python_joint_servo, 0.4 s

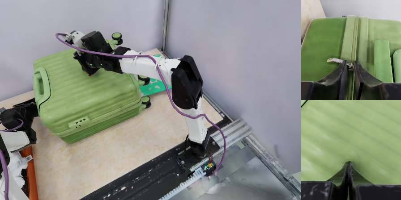R joints 32 111 103 -16 2 -2, 497 -5 270, 79 46 -41, 52 -86 2, 0. L joints 1 128 65 58 16 -89, 577 237 121, 96 -26 -10, 10 -2 99, 12. Camera -114 3 753, 52 -29 -80, -49 -87 0
right.servo_j([0.561, 1.936, 1.806, -0.271, 0.033, -0.030])
right.gripper.move(0.000)
left.servo_j([0.022, 2.232, 1.134, 1.009, 0.287, -1.552])
left.gripper.move(0.012)

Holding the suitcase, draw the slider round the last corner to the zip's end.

right.servo_j([0.573, 1.950, 1.812, -0.317, 0.015, -0.024])
left.servo_j([0.037, 2.370, 1.361, 0.861, 0.350, -1.544])
left.gripper.move(0.004)
